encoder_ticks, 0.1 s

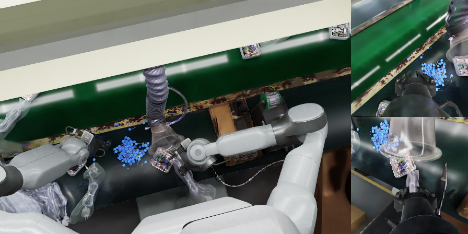R joints -4 48 -76 117 134 -25 56, 191 -33 31, -16 22 -96, 37 -89 -26, 30. L joints 134 45 -45 -101 -95 5 -3, 414 262 57, 28 -27 -92, -67 -74 1, 23. Camera 171 12 1235, 22 -5 -97, -24 -97 0
2002,2594,1189,3381,3571,1766,2681,30,3576,2558,1535,897,966,2103,2012,23

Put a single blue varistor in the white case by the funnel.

2017,2600,1152,3373,3566,1781,2659,0,3635,2614,1466,925,1004,2108,2016,25
